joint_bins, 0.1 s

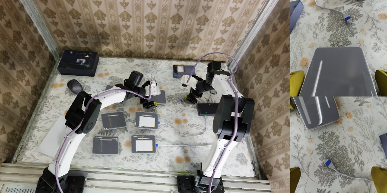R joints -11 116 88 -48 -34 -82, 442 -283 102, 29 51 -81, 95 -28 17, 93. L joints -38 141 104 -7 35 41, 444 -122 46, 15 -81 -57, -98 -7 -16, 92. Camera -83 -50 884, 53 -1 -85, 0 -100 1

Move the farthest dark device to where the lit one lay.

128 128 128 128 128 128 255 128 128 128 128 128 128 255
